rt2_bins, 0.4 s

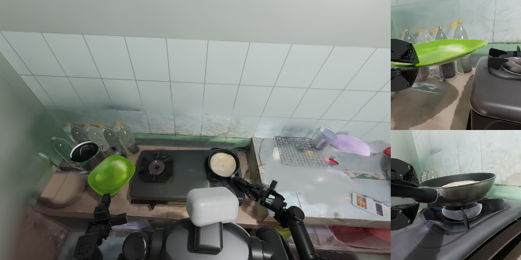R 406 -189 258, 55 78 -30, -28 -17 -95, 26. L 267 554 248, 88 24 -40, -40 -7 -91, 4. Camera -89 49 1310, 64 3 -76, 7 -100 3

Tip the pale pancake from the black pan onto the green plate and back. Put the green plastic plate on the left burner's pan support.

0 128 128 128 128 128 128 255 133 115 139 130 131 122 255
